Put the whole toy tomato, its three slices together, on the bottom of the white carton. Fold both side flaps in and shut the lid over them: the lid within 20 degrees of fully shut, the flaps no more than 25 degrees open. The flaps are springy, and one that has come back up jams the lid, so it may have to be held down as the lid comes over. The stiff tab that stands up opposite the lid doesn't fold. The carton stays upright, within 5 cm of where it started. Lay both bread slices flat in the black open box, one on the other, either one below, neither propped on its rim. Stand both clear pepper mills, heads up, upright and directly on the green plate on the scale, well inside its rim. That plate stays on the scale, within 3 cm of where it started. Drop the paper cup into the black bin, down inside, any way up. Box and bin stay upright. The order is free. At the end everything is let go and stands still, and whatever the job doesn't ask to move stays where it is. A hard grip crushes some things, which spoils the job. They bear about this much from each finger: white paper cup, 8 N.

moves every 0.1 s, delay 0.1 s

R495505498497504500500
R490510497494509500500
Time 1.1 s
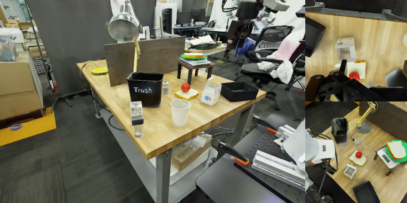C530 R585536414491599505422496437088e639435307

R479521493488518500500
R469529491483526500500
R458537490477533500500
R452542491473538500500
R448545491471540500500
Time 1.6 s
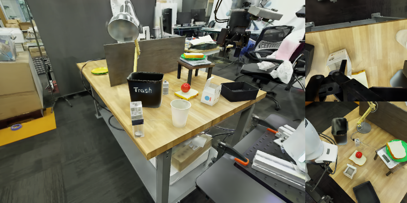C530 R576546408487599489407484467088e631432317

R447546492470541499500
R446546491470541499500
R446545491470542499500
R446544491470542499500
R447543491470542499500
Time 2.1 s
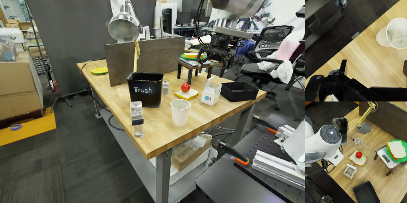C530 R557564403473589464405482525088e615431341

R450540491472539499500
R453538492474536499500
R462529494479528499500
R469521496483522499500
R478509499489514499500
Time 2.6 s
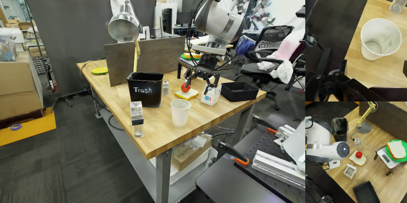C530 R543580399456577454425496566088e602437357

R484500500493508500500
R489494501496505500500
R490492501498504501500
R492493500498503501500
R492493499498503501500
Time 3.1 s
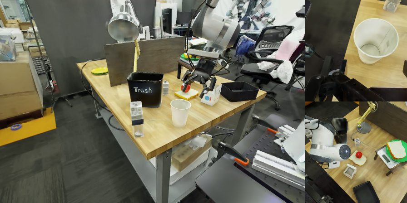C530 R541581400453575453429499570088e599439360

R494494499
R496495499
R498497500
R500498500
R502498500
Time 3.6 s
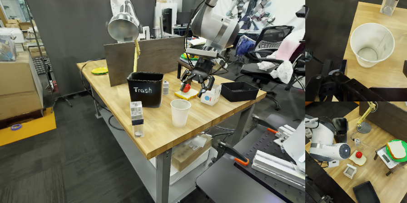C530 R539580399452574453430500571088e599439360

R502498500
R502498500
hold
hold
R501501498
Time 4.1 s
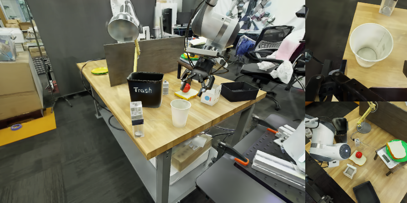C530 R539580400452574453430500572088e599438360

R501501498
R502501498
R502501498
R502501499
hold
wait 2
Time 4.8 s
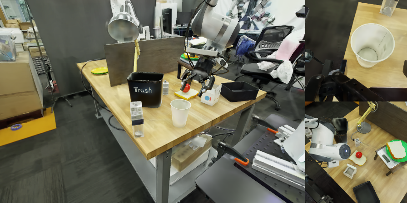C530 R540580399452574453430500572088e599439361

hold
R499512500
R497523499
R494541498
R492557498
R489558495
R485552493501497499500
R479537492501497500500
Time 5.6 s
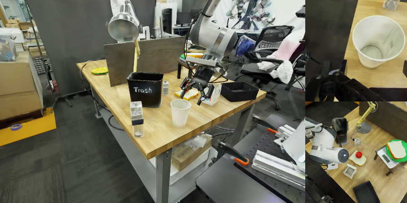C530 R539592395452574453431501573088e594442365

R475525492502497500500
R473516490502498501500
R473512488503498501500
R480510493
R488510497
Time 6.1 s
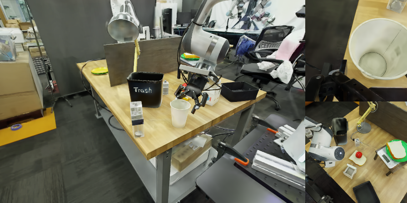C530 R531596390453574452430501571088e589445367

R494510501
R497510503
R497510503
R497509503
R497509502501499501495
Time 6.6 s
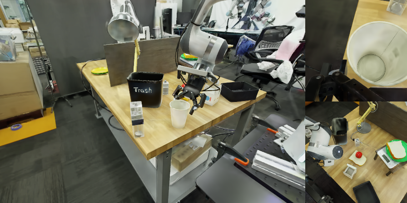C530 R530596390453574453430501571088e588446366

R497508502500499501495
R497499503500500501495
R498490504
R500481504
R501475503
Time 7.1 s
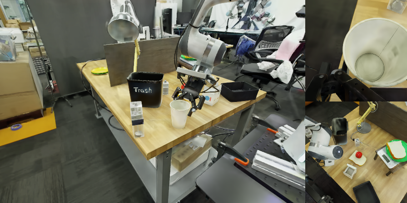C530 R529598391453575453429500571083e588446367

R502467501
R503460499
R506451496
R509445492497500498500
R511445490497500498500
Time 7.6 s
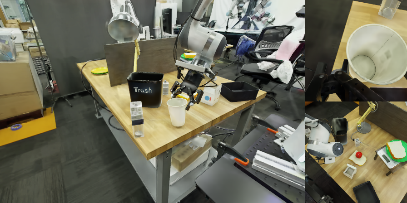C530 R527590393451575455430497571083e591443364

R512447490497500498500
R513461489497500498500
R514474489497500498500
R514485489497500497500
R514491490496500497500
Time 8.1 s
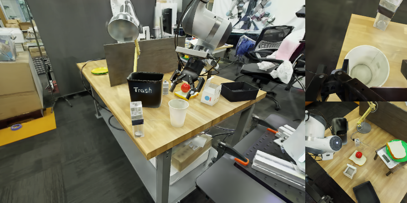C530 R526578393450574455430496571083e597438356

R513492491496500497500
R512491492497500497500
R510491494498500498500
R507491496
R503493497
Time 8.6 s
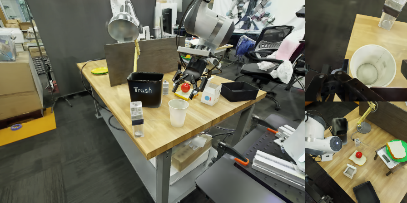C530 R529577391452574453429500571083e599437355

R501496498
hold
R500502500
R499503501
R499503501
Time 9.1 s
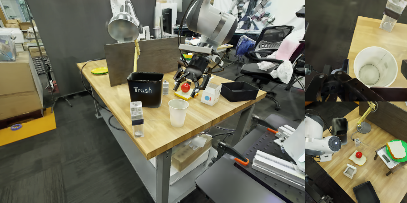C530 R530575390452574453430500571083e600436354

R499503502
R499503502
R499503502
R499503502
R499503502
R499503502
R498503502
R498502502
R498501502
R498500502
R498500502
hold
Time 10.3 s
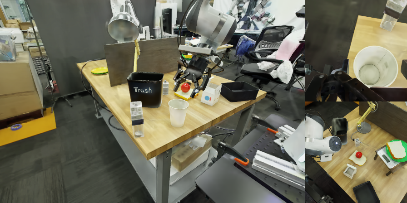C530 R530576391452574453430500571083e600436354

hold
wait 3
R505506506
R510512512
R515520521500500500505
R520527528500500500505
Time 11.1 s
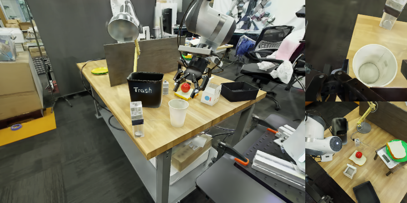C530 R531578393453575453430500571083e598438357

R517535526500500501505
R513540521
R504542510
R496542502
R488532497
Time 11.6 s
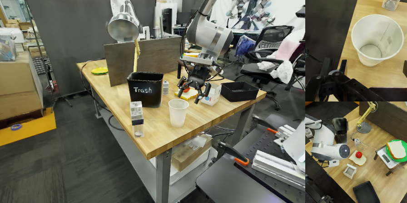C530 R537591398454575452429501570088e593443366

R484523493
R480512489
R478505487
R477501485
R477500484
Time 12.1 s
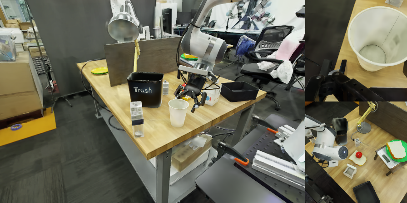C530 R532598395454574451428502570088e589448370

R484500488
R491500492
R497500496
R499500498501503500500
R501500498
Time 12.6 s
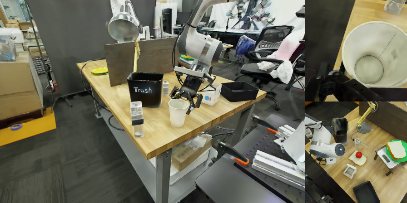C530 R527598392453574452429500570088e587448369

R501499497
R500498497
R500497498
R500497499
R500496500
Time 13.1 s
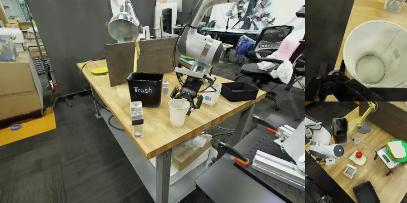C530 R527598391453575453429500571088e587448368

R500496500
R500497500
R500497500
hold
hold
hold
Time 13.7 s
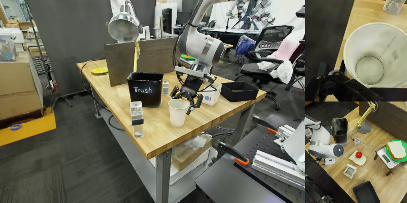C530 R527597391453575453429500571088e587447368

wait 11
R500501500499500500495
R500501500499500500495
R500496500499500500495
R500491500
R500486499
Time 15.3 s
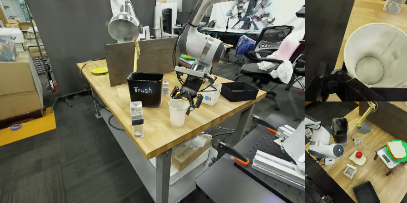C530 R527597391453575453429500571083e588447367

R500480499
R500474498
R502470497
R504475496
R505481495
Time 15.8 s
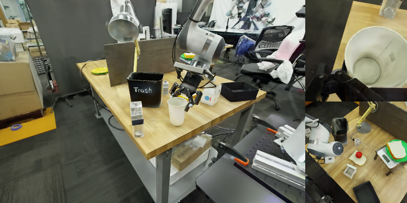C530 R526591392452575454430498571083e589445365

R506488495
R506493495
R506495496
R505495496
R504495498
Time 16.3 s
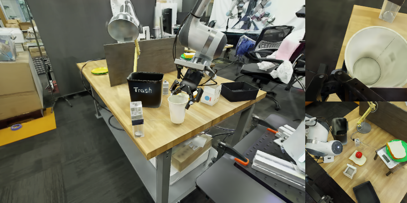C530 R527590391452574453429499571083e591443363

R502495499
R501497499
hold
hold
hold
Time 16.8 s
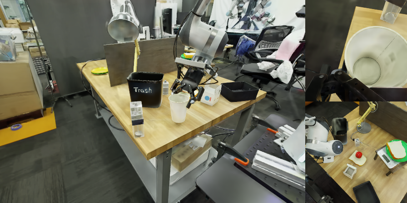C530 R527588391453574452429500571083e592442363

hold
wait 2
R500490501
R500480501
R499466502
R498456503
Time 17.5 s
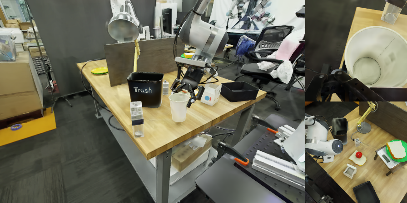C530 R527585391453574452429501571083e594441360

R495449505501502501500
R493446507
R489443514501504501500
R484440520500505501500
R480439526500506501500
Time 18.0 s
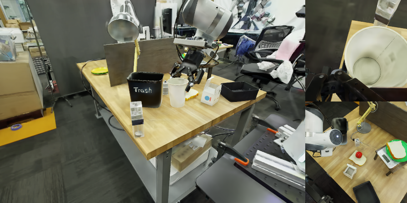C530 R524566395452574454432501573083e602435352

R476439532500506501500
R471447538500507500500
R468456543500508500500
R462472550500509500500
R458484555500509500500
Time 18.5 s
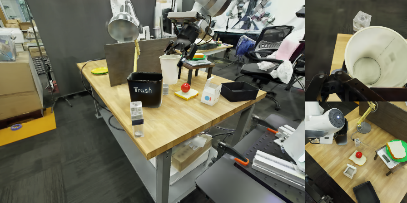C530 R515544406446574460440500580083e605433348

R454498561500510500500
R449509566499511500500
R446518570499512500500
R442523572500513501500
R446526564500511502500
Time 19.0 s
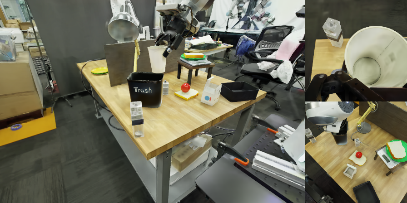C530 R502542425443575467451501587083e598438356

R452527555500510502500
R464530539500507502500
R473532528500505503500
R481537519500504503500
R485541514500503503500
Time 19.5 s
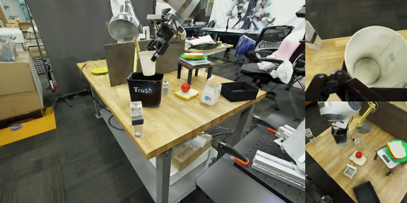C530 R493551436442576471458502591083e589446366

R487543512501502504500
R487544512502501504500
R488533512502500504500
R488522512502500504500
R487512512502500505500
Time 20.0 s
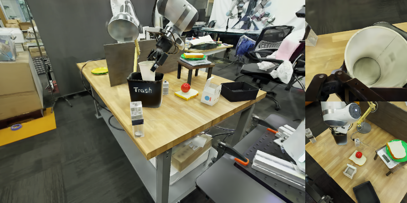C530 R493563436443577471459504591083e585449370

R487506512502500505500
R488505511502500505505
R489507510502500505505
R491508509502500504505
R495508507
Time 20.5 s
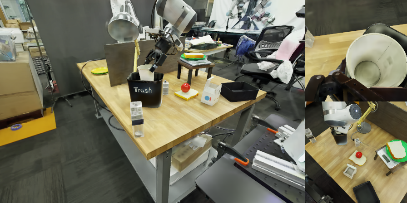C530 R490564438440575472459501591088e584451371

R498505505
R500501503
R500497501
R500496499
R500497498
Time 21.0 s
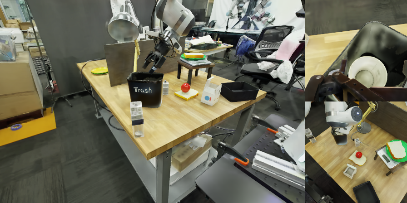C530 R489566440439574473459500591088e583453373

R501498497
R502498497
R502498498
R502498498
R502498498
R502498498
R502499498
R503499497
R503500497
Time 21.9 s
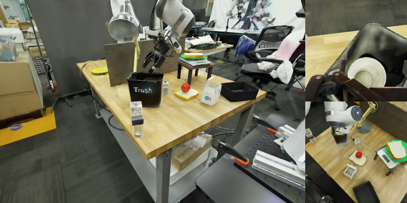C530 R489565440439574473459499591088e584453373

R503500497
R502500498
hold
hold
hold
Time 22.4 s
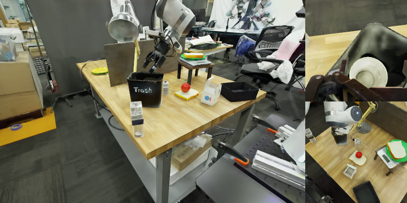C530 R490565439439574472459500591088e585451372

hold
R510494500
R520487500
R531480499
R538474498
R539481501504489499487
R538492504508480498487
R538504510514468498487
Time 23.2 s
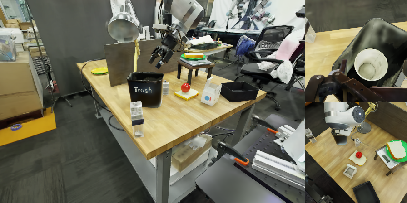C530 R501557440441575471454498589076e589447370

R539513516517461497500
R539516523519456497500
R539517528520453496500
R538519532521452496500
R537520533521452496500
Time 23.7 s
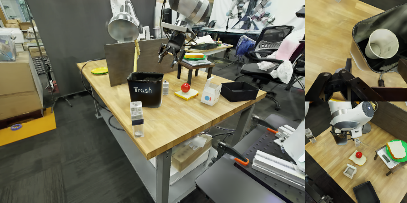C530 R516560444459584465419484557075e592448372

R537521532520452496500
R539521531520451496500
R540523531520451496500
R540525532520452496500
R540531534521452496500
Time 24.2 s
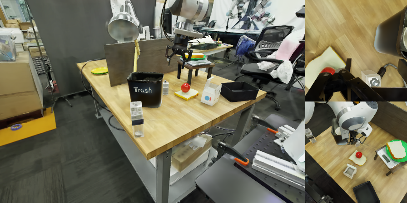C530 R534566454484595472403481489075e591450375

R541537533522452496500
R540541529521454496500
R539542526520456496500
R531535521516464497500
R524527517513471497500
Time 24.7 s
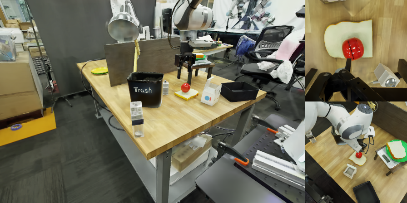C530 R548579463498600493423494436075e592450375

R514517512508481498500
R506509510505489498500
R501505508503493499500
R500503508503495499500
R500503508502495499500
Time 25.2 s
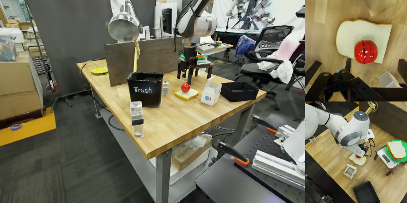C530 R551582464499600498432498427075e592450376

R500503508502496499500
R500503507502497499500
R499504506
R499504504
R498503503
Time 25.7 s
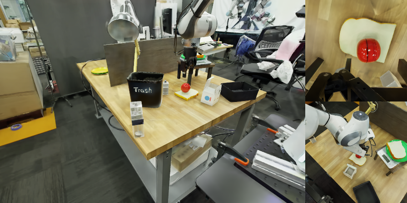C530 R552583466500600500434500424075e592450376

R498502502
R498500502
R498499502
R499499501
hold
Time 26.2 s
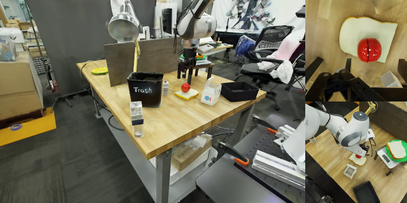C530 R551583466500600500435500424075e592451377

hold
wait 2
R500509500499499500500
R499518500499497500500
R499530501500496500500
R498539503500495500500
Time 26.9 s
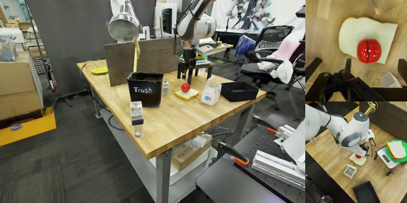C530 R551586466500600499436500423075e591453378

R498538504501496500500
R497534504500497500500
R498527504
R498522504
R498513504
